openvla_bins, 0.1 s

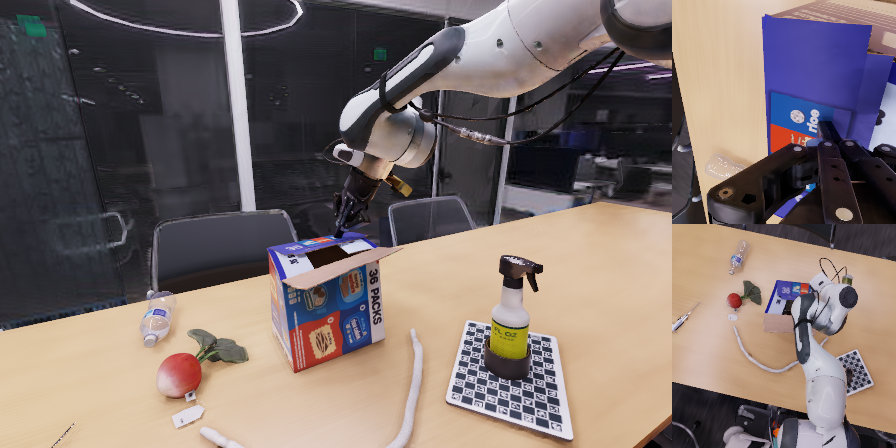R 7 23 794, -38 84 40, 51 55 -66, 0. Camera 512, -2 -95 -30

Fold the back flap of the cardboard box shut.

128 131 127 130 129 127 0
